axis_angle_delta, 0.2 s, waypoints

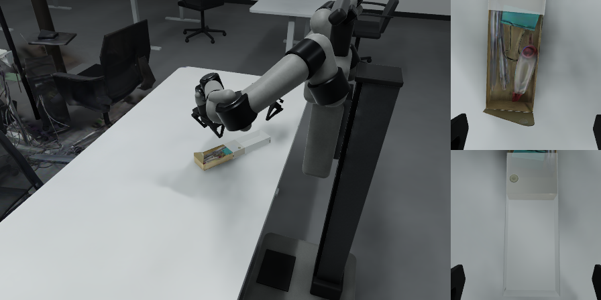R 245 -185 147, 34 47 -82, 81 -58 0, 89. L 376 25 167, -12 -19 -97, -85 52 1, 89. Camera -34 1058 870, 27 -77 -58, -95 -33 0

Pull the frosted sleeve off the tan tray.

right position: 0.0 0.0 0.0; rotation: 0.54 0.04 0.84 0.2
left position: 0.4 -1.5 -0.2; rotation: -0.37 0.32 -0.87 2.3
